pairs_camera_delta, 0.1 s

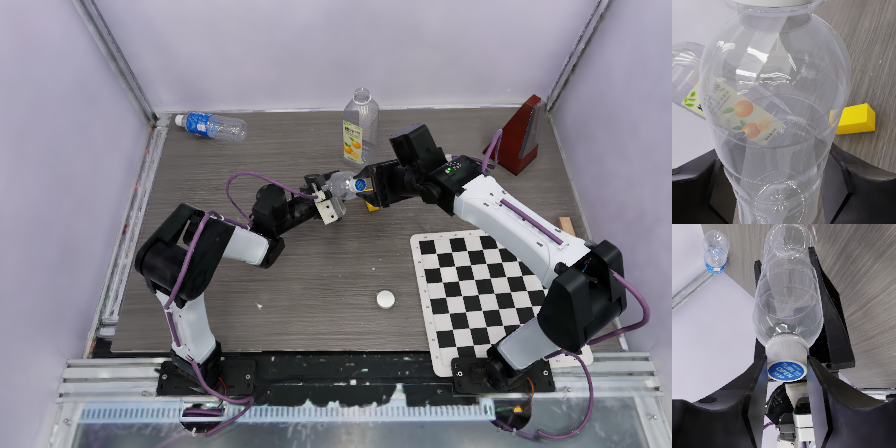R 55 -80 885, -39 -9 92, 20 96 17, 29. L 8 -90 990, 84 -47 26, 41 87 25, 53. Camera 949, -3 -50 -87

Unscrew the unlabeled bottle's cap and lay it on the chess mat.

R: position x=-2 y=-3 z=-3 rotation rx=+10.7 ry=+2.4 rz=-24.9 grip=-29 | L: position x=+0 y=+1 z=-1 rotation rx=+0.0 ry=+0.1 rz=+0.1 grip=-41
